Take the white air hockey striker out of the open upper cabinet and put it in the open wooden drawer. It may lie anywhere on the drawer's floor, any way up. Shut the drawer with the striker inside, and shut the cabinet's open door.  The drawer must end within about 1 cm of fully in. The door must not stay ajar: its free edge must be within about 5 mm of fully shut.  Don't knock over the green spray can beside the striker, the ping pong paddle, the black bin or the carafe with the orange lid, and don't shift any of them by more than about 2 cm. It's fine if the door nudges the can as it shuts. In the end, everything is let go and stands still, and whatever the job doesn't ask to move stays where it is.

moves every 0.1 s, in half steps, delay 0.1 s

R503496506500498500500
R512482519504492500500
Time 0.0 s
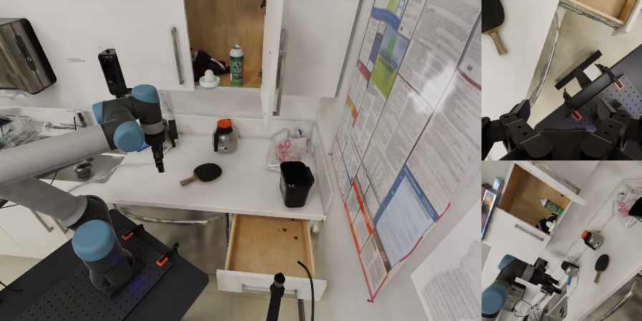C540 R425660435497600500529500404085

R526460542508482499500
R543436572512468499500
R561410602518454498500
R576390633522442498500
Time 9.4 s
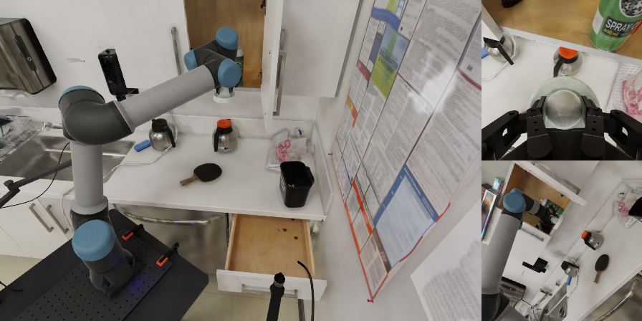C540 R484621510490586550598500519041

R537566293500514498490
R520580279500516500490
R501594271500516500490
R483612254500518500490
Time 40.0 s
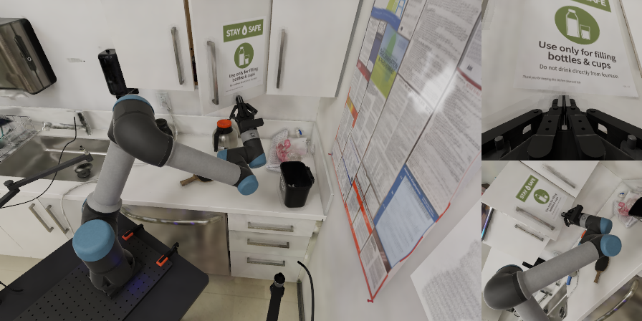C540 R498623505474442577595500532001

R463496536500512500499
R469496529500510500499
R471496529500510500499
R473496533500510500499
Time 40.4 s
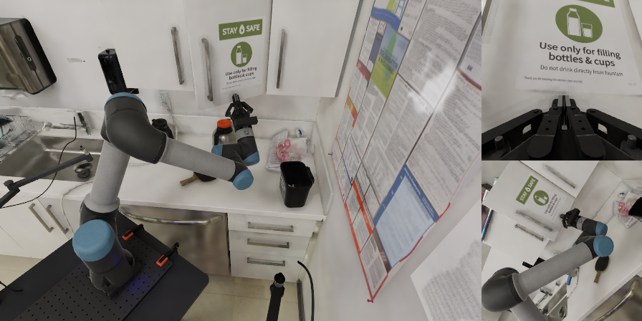C540 R495623509478442579596500527001

R473496535500510500499
R474496539500512500499
R474496541500512500499
R474494543500512500499
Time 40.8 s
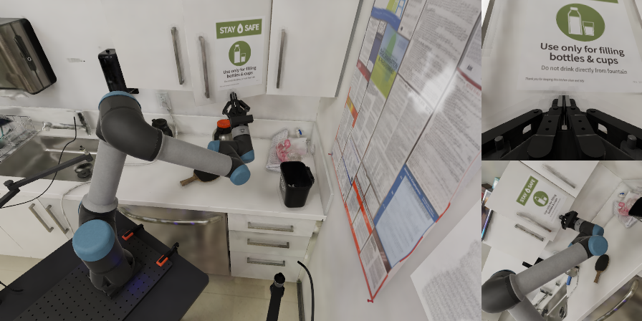C540 R492623513481442579597500523001

R474494543500512500499
R477494534500510500499
R482492536500510500499
R484492536500510498499
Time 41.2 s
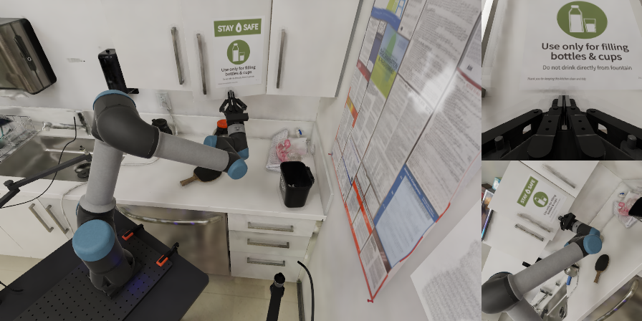C540 R489623519485442580598501518001

R484492540500512498499
R484492544500512498499
R485492546500512498499
R485492548500512500499
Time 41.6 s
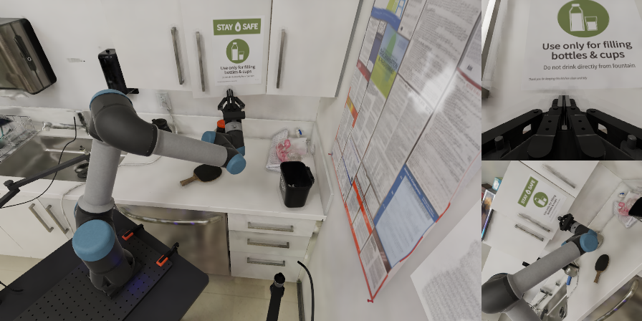C540 R488623523489443581599501514001

R485492548500512500499
R488492539500510500499
R491494527500508500499
R494496517
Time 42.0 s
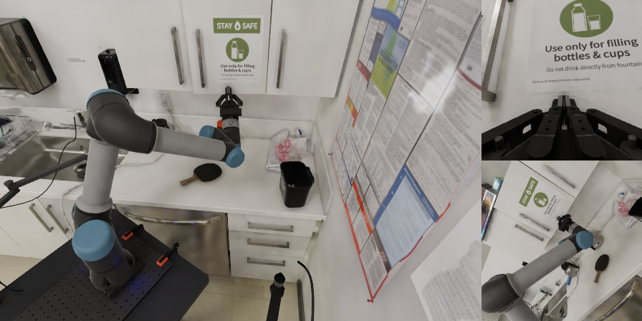C540 R486623529493443582600501509001

R496498496
R496498480
R495498466
R494496456
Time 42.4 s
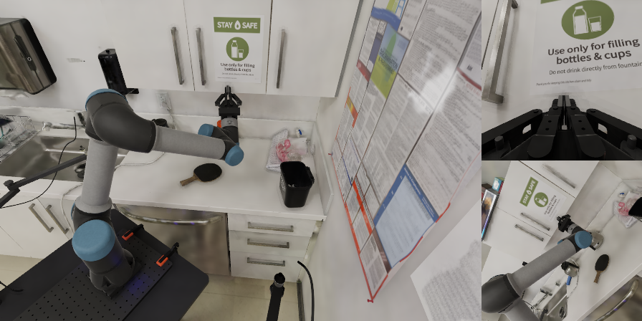C540 R486623529494443582600501508001

R494496460
R494494460502500500540
R494494462500500500540
R494494462500500500540
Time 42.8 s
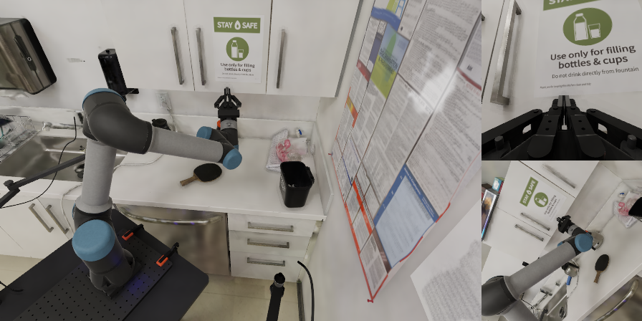C540 R485623525494443582600501508001

R494494462500500498540
R494494464500500498540
R495492466500500498540
R495492470500500500540
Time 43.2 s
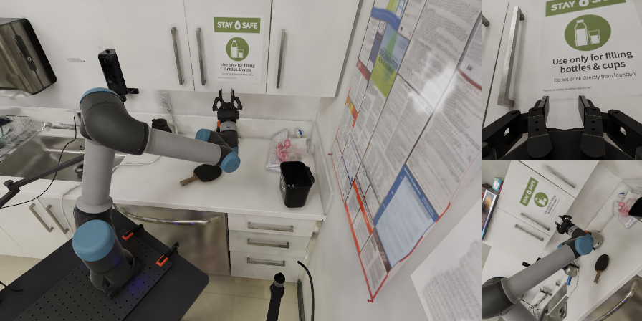C540 R485622521494443582600500508040

R495488466500500500540
R494482462500500500539
R494478458500500500527
R494474456500500500513
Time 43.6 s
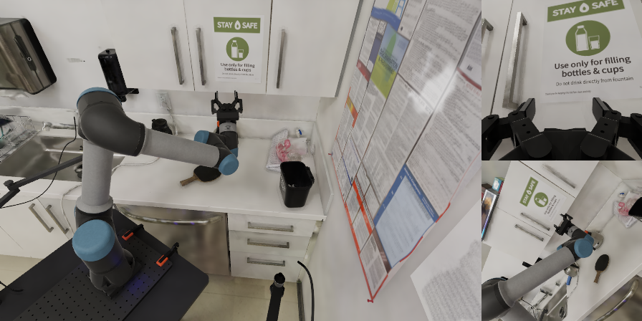C540 R485621518494443582600500508076

R495480466500500500505
R496484476
R496490484
R497494490
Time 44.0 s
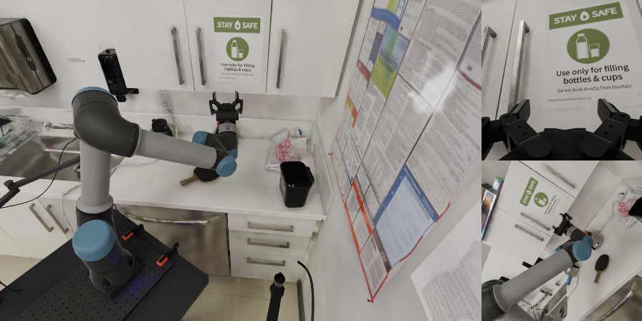C540 R484619514494443582600501508085

R497496492
R497496494
R498498496
hold
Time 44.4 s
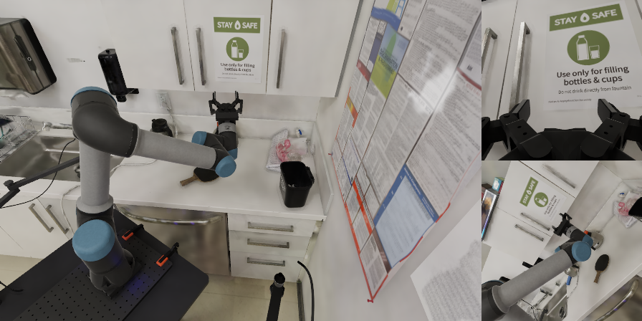C540 R484619513494443582600501508085

hold
hold
hold
hold
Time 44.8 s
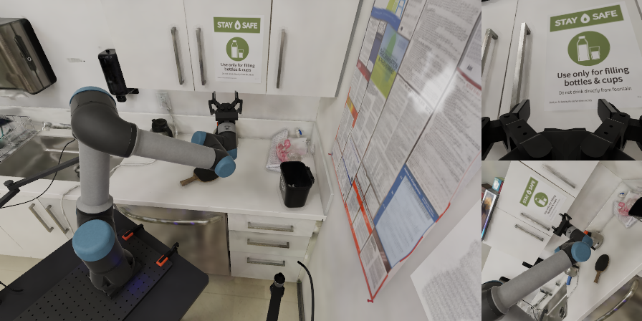C540 R484618513494443582600500508085

hold
hold
hold
hold
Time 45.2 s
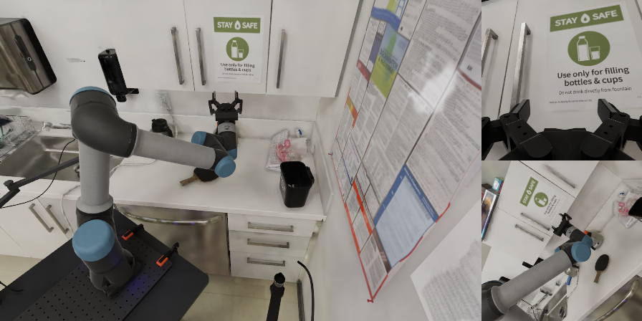C540 R484618513494443582600500508085

hold
hold
hold
hold
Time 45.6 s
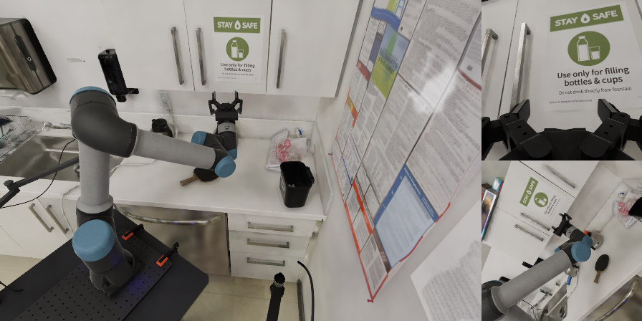C540 R484618513494443582600500508085

hold
hold
hold
hold
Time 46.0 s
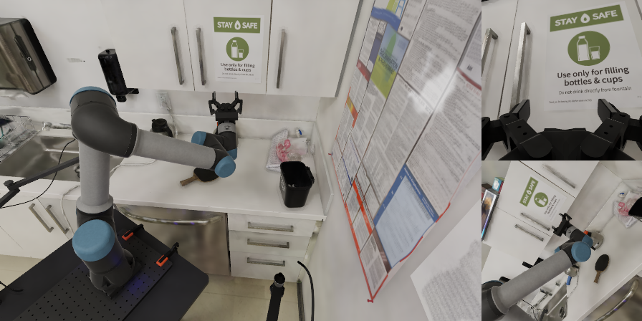C540 R484618513494443582600500508085

done
